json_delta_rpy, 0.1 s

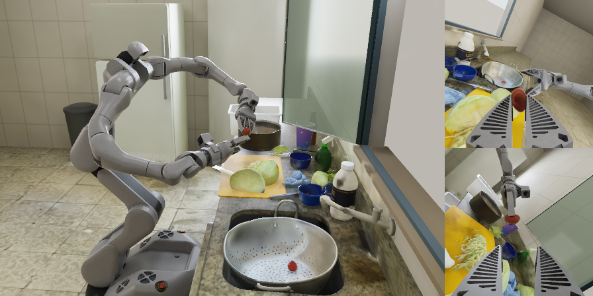R 517 -182 362, 55 83 -3, 53 -32 79, 69. L 526 -47 378, 5 -97 -25, -87 -17 46, 27. Camera 604 -1763 920, -10 93 -34, 99 11 0

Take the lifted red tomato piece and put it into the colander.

{"right": {"position": {"x": -1.5, "y": 8.8, "z": 3.7}, "rotation": {"roll": -0.5, "pitch": -1.3, "yaw": 1.3}, "grip": 0.58}, "left": {"position": {"x": 0.0, "y": -7.4, "z": -0.7}, "rotation": {"roll": -0.6, "pitch": -0.3, "yaw": -0.3}, "grip": 0.23}}
